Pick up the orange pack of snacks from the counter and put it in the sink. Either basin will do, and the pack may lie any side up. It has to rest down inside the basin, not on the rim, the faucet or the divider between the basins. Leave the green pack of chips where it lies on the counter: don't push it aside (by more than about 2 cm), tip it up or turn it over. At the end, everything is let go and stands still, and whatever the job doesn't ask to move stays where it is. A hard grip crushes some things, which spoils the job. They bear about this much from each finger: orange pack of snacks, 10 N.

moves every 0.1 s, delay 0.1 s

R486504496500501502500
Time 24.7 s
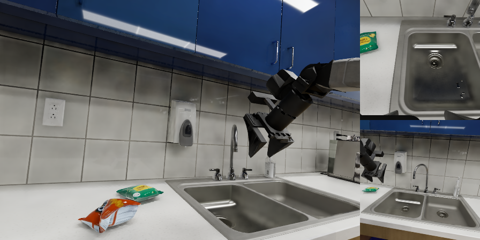C497 R562515385471567569591498541074

R472508492500503504500
R462513488499505505500
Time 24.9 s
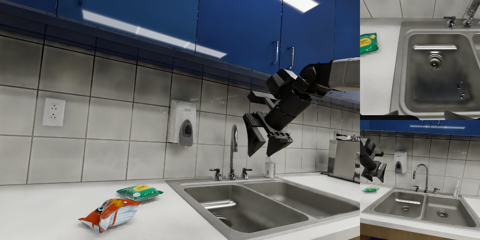C497 R562515386471566569591498541074

R462522485496507505500
R464527485495509504500
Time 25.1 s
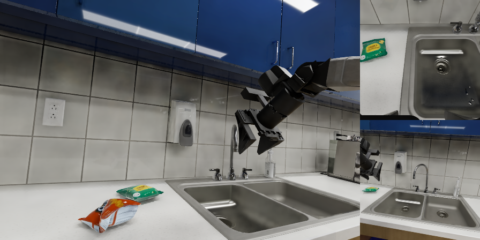C497 R554514384467563571591500542074

R464529487495510504500
R462532487495510504494
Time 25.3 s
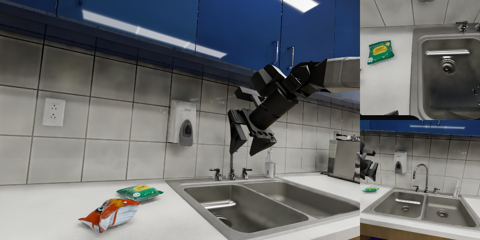C497 R545515381466561572591504540074

R461536488494511503494
R459537487494511503500
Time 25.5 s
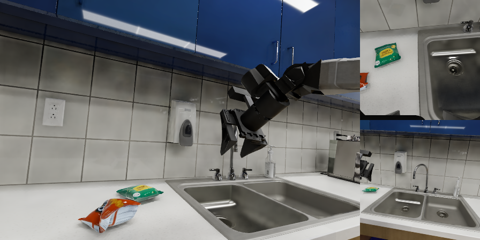C497 R537516378465559573592508538068

R458536488495511503500
R458536488495511503500
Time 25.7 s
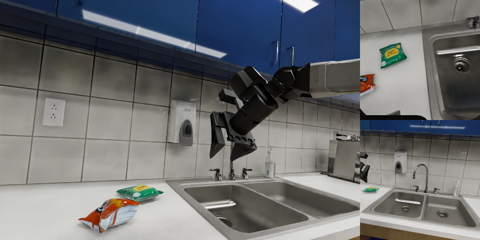C497 R529519376465559573593511536068

R457535487496512503500
R454533487496512504500
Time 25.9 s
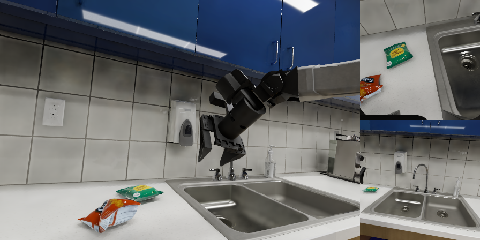C497 R521523373466559573593514533068

R451527488498511506500
R448521489499511508495
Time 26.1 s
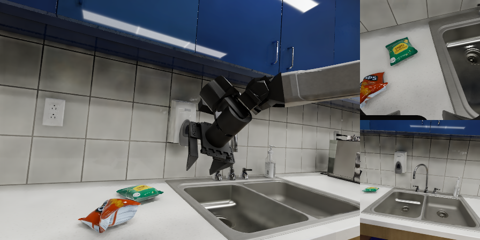C497 R515527371467560573594515530068

R447519489500511508495
R444521488500511508500
